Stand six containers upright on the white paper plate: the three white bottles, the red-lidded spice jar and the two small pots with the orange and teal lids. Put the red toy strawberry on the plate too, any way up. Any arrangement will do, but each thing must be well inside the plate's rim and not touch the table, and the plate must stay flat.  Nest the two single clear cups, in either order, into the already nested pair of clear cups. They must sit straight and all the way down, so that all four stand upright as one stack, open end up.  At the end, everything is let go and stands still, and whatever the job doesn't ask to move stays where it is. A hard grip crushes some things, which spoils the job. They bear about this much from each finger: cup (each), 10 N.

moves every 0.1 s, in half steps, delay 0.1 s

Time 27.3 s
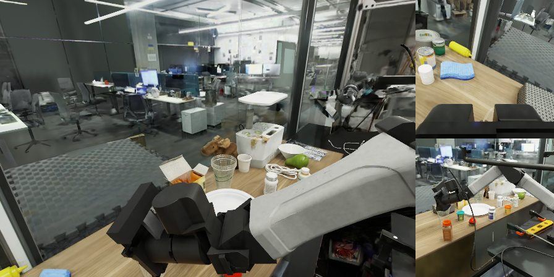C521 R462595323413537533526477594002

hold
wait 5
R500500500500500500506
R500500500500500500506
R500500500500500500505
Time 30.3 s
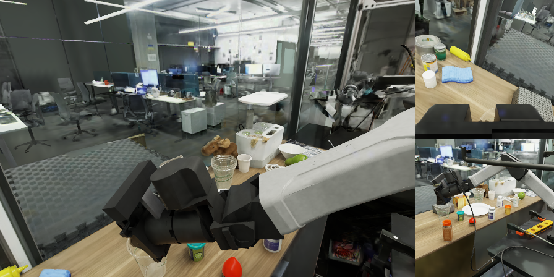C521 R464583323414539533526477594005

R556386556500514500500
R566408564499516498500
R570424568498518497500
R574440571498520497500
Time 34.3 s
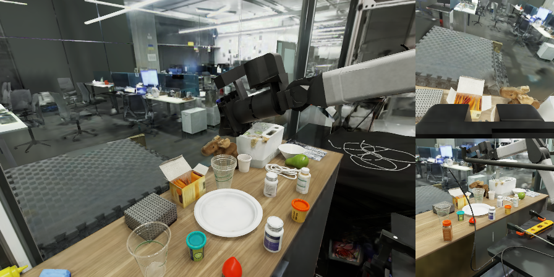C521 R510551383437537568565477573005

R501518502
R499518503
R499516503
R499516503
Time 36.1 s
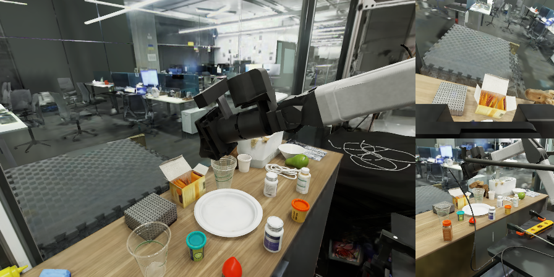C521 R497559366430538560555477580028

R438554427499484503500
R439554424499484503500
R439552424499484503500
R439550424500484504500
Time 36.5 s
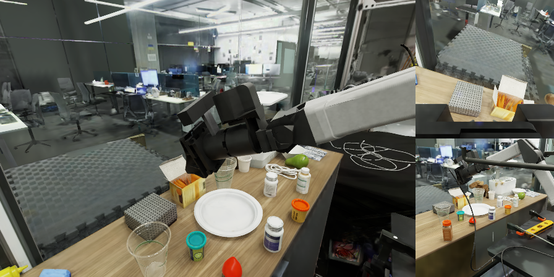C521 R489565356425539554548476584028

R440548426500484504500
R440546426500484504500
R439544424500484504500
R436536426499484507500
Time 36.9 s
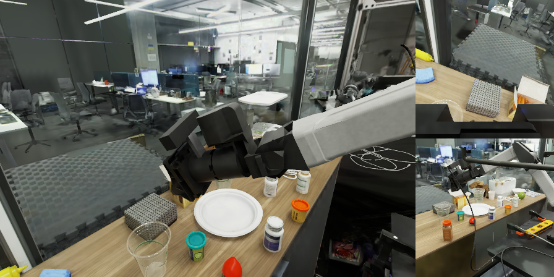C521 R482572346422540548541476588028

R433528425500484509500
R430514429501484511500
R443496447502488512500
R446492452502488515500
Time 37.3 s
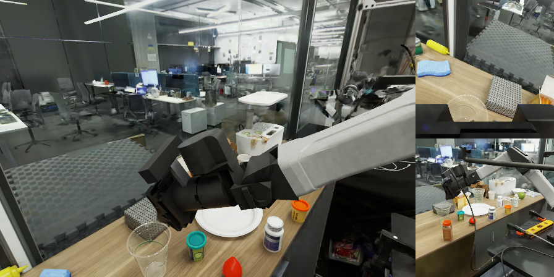C521 R475581336420543541534476591028

R450492457502488515500
R450496457501490513500
R455500456501490511500
R459500456500490509500
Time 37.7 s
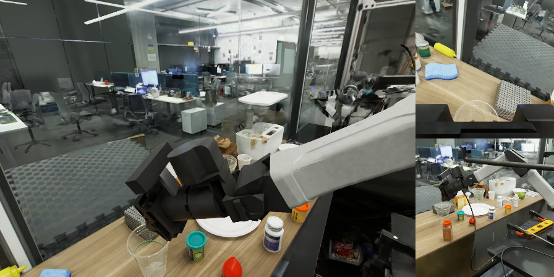C521 R470582332418541539532476592028

R463496459500490509500
R465494467500490512500
R469496469499492510500
R469496469500492509500
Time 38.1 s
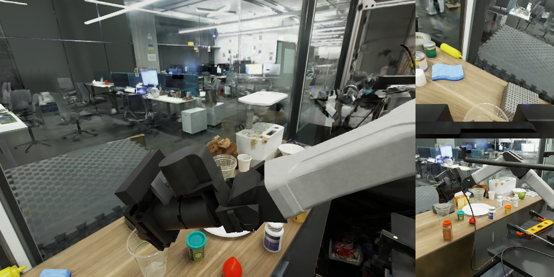C521 R468584328417541537529476593028

R467496466500492509500
R468498463500490509500
R471496466500492509500
R475494473500492509500
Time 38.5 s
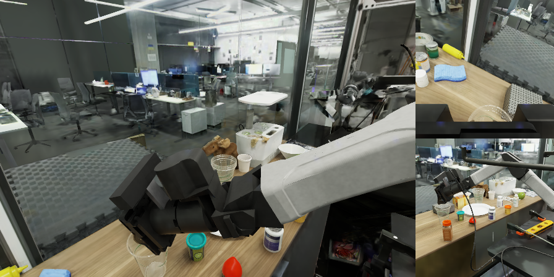C521 R466585327416541536528476593028

R478492478500494509500
R478488480500494509500
R479488482500494509500
R480488481500494509500
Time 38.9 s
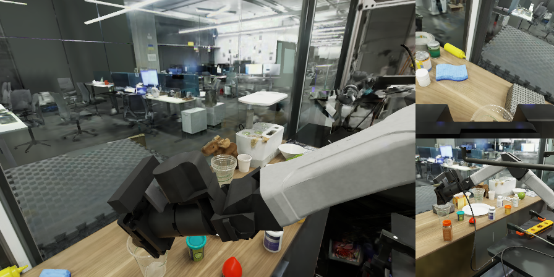C521 R465585326416541536528476593028

R483492482499494507500
R487496485498494505500
R491498489
R495498496
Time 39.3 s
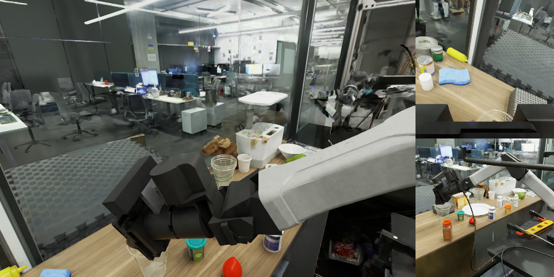C521 R463584324414538534527477593028

hold
hold
hold
hold
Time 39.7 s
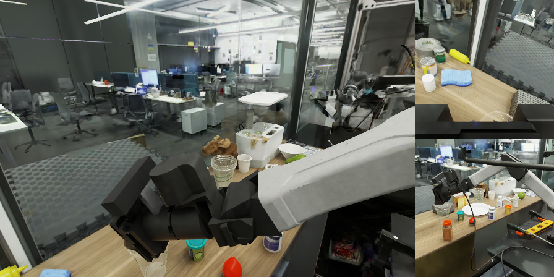C521 R463584323413538533526477594028

R502500503
hold
R502500503
hold
R499512503
R497524502
R494538501
R494544501
R496540500
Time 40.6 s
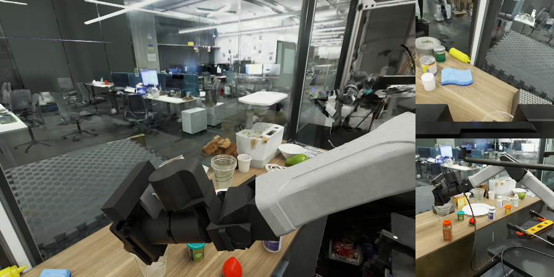C521 R462587323413538533526477594028

R494528501
R494512501
R492506502
R494506501
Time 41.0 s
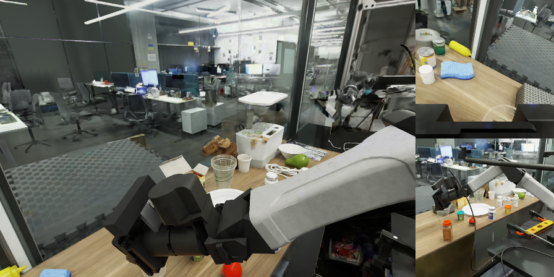C521 R462593323414540533525477594028

R494510501
R496516500
R497516499
R498510501
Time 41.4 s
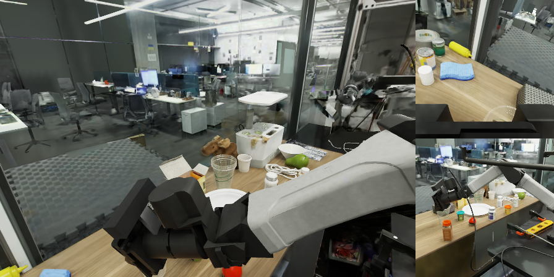C521 R461594324414538533525477594028

hold
hold
hold
hold
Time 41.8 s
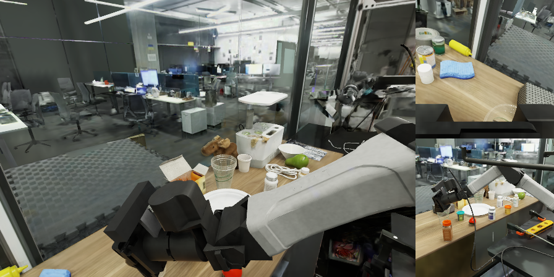C521 R461595324414539533525477594028

hold
hold
hold
hold
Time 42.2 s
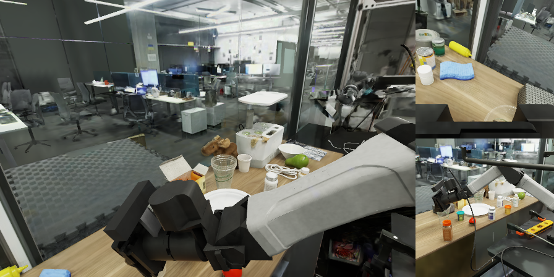C521 R461595324413538533526477594028

R500502500500502500477
R500502500500502500477
R500502500500502500491
hold
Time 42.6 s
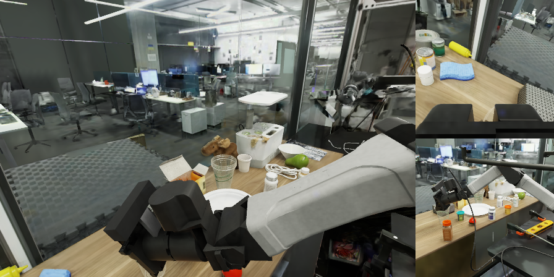C521 R461595324413538533526478594002

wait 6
R506482499501498497500
R511462499
R517436502
R524408505501500497500
R534386515501502497500
R540362526502504499500
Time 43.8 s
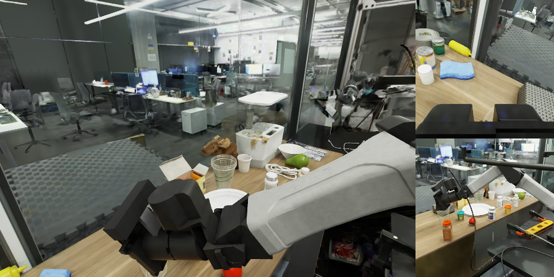C521 R462594323414539533526478594003

R548358540501508502500
R558370550500510500500
R570398568501514497500
R582424580499516494500
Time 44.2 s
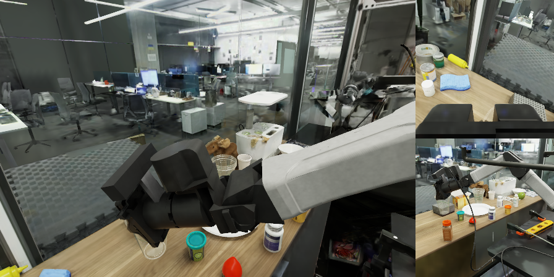C521 R463576325413536534528478593003

R588450584499518489500
R591462580499518489500
R589464576497518490500
R589460574498518492500
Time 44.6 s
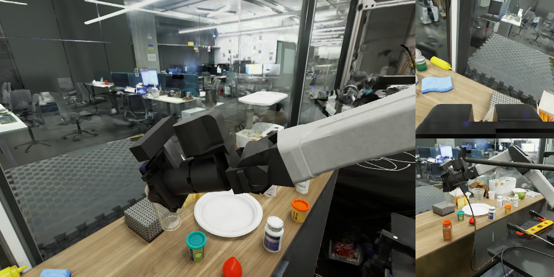C521 R472570338417536542536478591003

R588452575500518496500
R588446575500518496500
R588446575499518498500
R588446575499518498500
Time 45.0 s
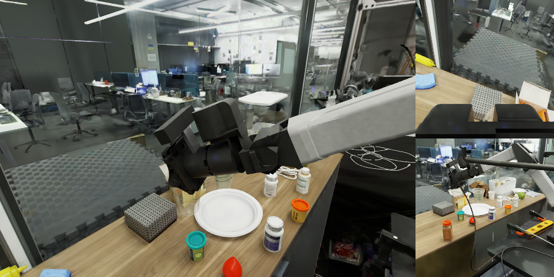C521 R480568349421538548543478588003

R588450572498518497500
R588452570498518497500
R588454567497518495500
R590454566497518495500
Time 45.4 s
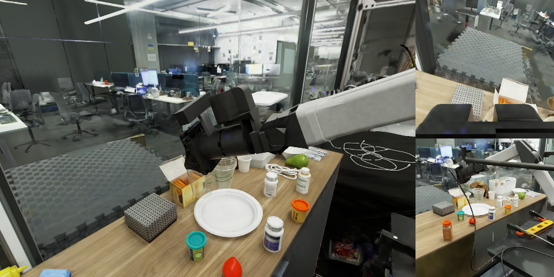C521 R488564361425537555551478583003

R590450566498518497500
R589446565499518498500
R571446545499514498500
R564444537500512500500
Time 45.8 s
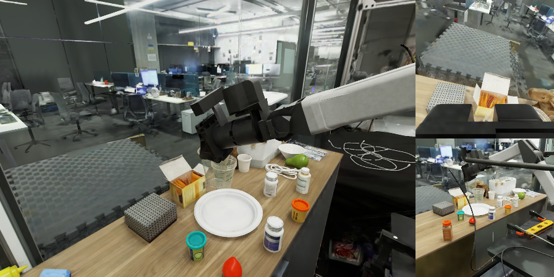C521 R497563372431539561557478579003

R559442531502510499500
R556438530503510501500
R554434531503510501500
R552430531504508503500
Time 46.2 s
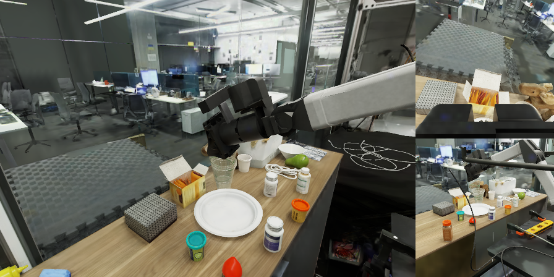C521 R502564377434541564560478577003

R547426526504508503500
R542426522505506504500
R540428519504506503500
R541432516504506503500
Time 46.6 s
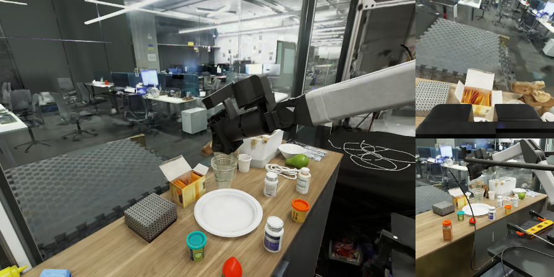C521 R505562380436541566563478575003

R542432518504506503500
R542434518504506503500
R538436515504504503500
R535436510504504503500
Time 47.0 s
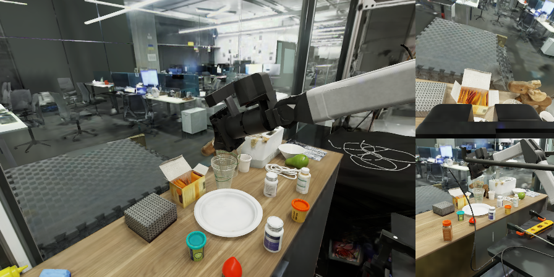C521 R506562382437541567564478574003

R531438506
R529438502
R529438502
R529440502
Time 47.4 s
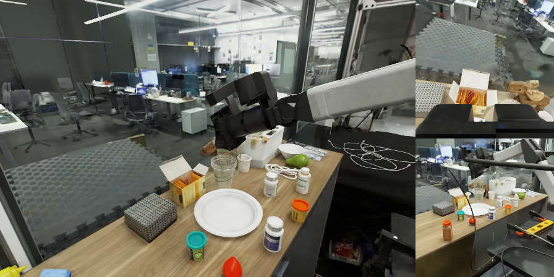C521 R507561383438541567564478573003

R525442504505502504500
R518450504505502504500
R510472501
R501496497
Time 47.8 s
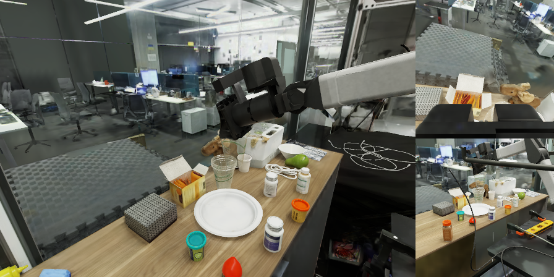C521 R510553384438538569566478572003

R498518497
R498522497
R496520497
R496518497
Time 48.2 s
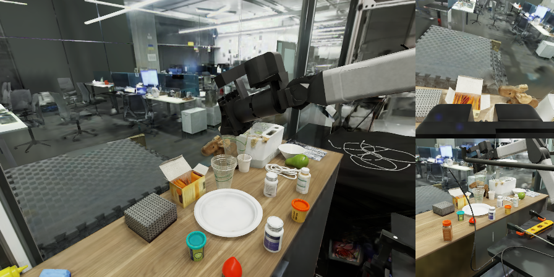C521 R511551384438538569566478572003

R496518497
R496518497
R496518497
R497516499
R498516501
R496516521500500500500
R491514542502502503500
R483512564506504506500
R484502587509506509500
R488490596511506512500
R489480598512506514500
